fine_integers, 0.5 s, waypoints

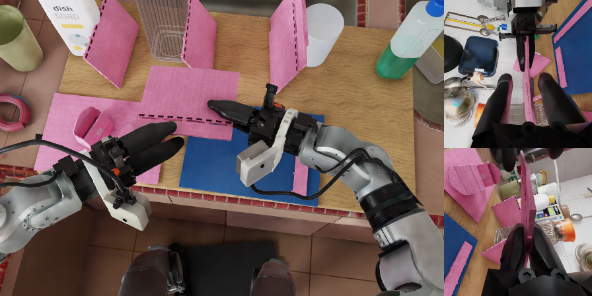R 336 -60 155, 48 87 -8, 26 -6 96, 3. L 289 7 178, 46 -87 -15, -25 3 -97, 32. Camera 91 -47 698, 32 -3 -95, -9 -100 0
33622,-5970,15472,8249,20305,20155,257,28898,720,17765,-7719,21187,-19181,3246

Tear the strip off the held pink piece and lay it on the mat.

33630,-5971,15476,8235,20318,20149,0,30245,-1760,15964,-7809,21423,-18812,0
